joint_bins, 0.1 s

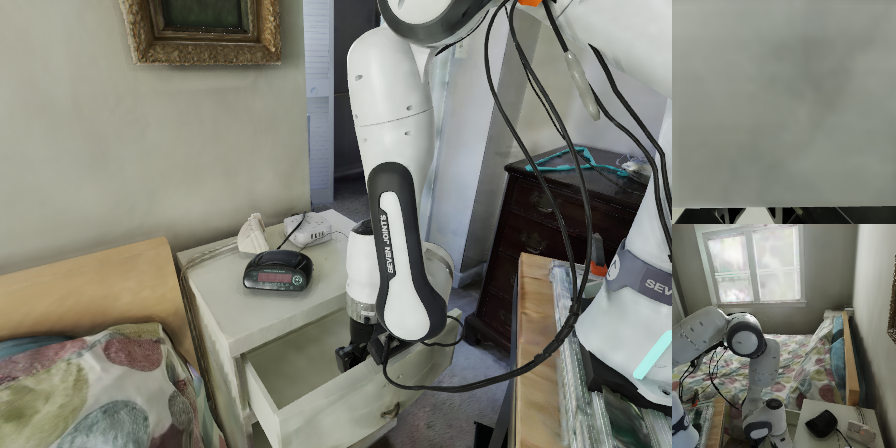R joints 2 61 -1 -134 -3 195 34, 384 1 30, 0 0 -100, 49 87 0, 64. Camera 211 499 633, 39 -81 -44, -90 -44 0

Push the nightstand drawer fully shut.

128 109 128 115 128 121 128 182
